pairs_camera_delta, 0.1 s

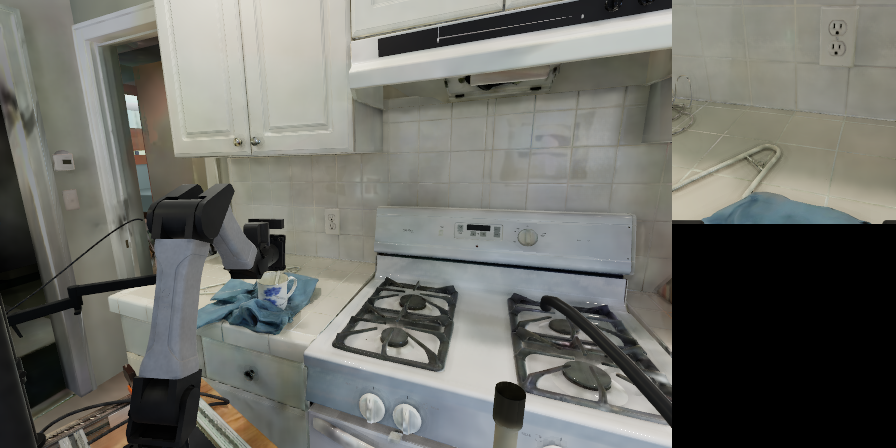R -173 116 991, 13 -10 99, 99 2 -13, 25. Camera 455, -3 -98 -22

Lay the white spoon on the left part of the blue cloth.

position x=+3 y=+17 z=-3 rotation rx=-1.5 ry=+1.1 rz=+1.8 grip=-1
